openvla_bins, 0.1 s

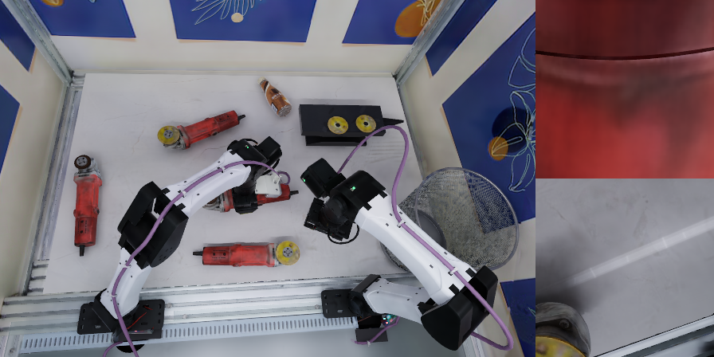R 134 123 805, -9 40 91, 93 36 -7, 39. L -70 55 918, -10 40 91, 18 91 -38, 53. Camera 925, 9 -39 -91

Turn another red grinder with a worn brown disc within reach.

128 128 128 128 128 128 106 128 127 128 130 118 106 34
